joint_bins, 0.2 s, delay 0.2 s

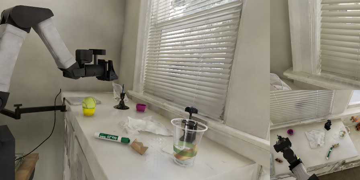R joints 8 105 53 58 0 0, 527 77 177, 99 14 9, 14 -99 0, 49. Camera -34 -647 248, 71 69 -14, 71 -70 10

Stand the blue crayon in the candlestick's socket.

128 129 129 127 128 128 172
